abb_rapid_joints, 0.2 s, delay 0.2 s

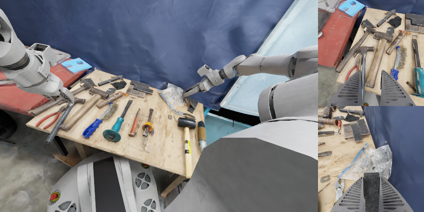R joints 52 -80 -155 -63 60 -4 53, 378 -558 92, 42 32 -85, 64 -77 3, 41. L joints -57 48 137 -125 -142 24 41, 362 110 155, 39 -15 -91, -37 -93 0, 55. Base. Head -27 47. Camera -114 -3 577, 58 -44 -68, -40 -89 23
T_ROB_R: MoveAbsJ [51.6,-80.1,-154.8,-62.9,60.3,-3.7,53.1], vmax, fine, tool0;
T_ROB_R: g_MoveTo 41.0;
T_ROB_L: MoveAbsJ [-57.0,48.5,137.4,-124.9,-142.4,23.9,40.6], vmax, fine, tool0;
T_ROB_L: g_MoveTo 54.6;
Set_base [0.0,0.0,0.0];
Set_head [-27.4,47.3];

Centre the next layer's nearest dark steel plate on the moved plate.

T_ROB_R: MoveAbsJ [45.6,-78.5,-153.2,-57.0,63.5,0.8,54.9], vmax, fine, tool0;
T_ROB_R: g_MoveTo 0.0;
T_ROB_L: g_MoveTo 55.2;
Set_base [-0.1,-0.1,0.0];
Set_head [-27.4,47.1];
